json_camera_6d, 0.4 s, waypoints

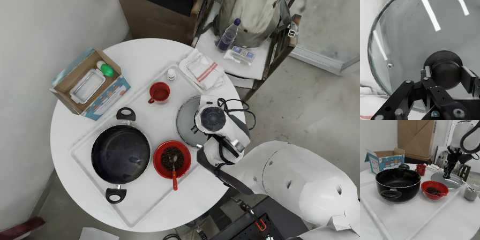R 102 5 922, 4 3 100, -76 65 1, 45. Camera 981, 0 -18 -98
{"arm": {"position": [0.102, 0.005, 0.922], "rotation": [0.647, 0.761, -0.046, -0.761, 0.648, 0.007], "gripper": 0.045}}

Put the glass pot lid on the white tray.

{"arm": {"position": [0.094, -0.002, 0.929], "rotation": [0.653, 0.757, -0.027, -0.757, 0.653, 0.007], "gripper": 0.005}}
